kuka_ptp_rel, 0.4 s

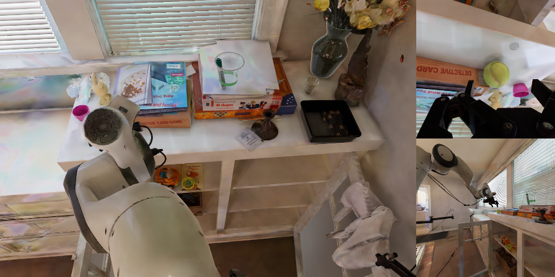R joints 4 22 3 -101 -10 161 12, 791 93 486, 60 5 -80, -6 100 1, 89. Camera 229 1 1135, 56 -21 -80, -33 -94 1

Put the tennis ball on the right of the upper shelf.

PTP_REL {A1 0.27, A2 1.37, A3 -0.16, A4 1.14, A5 -0.37, A6 1.43, A7 -0.04}
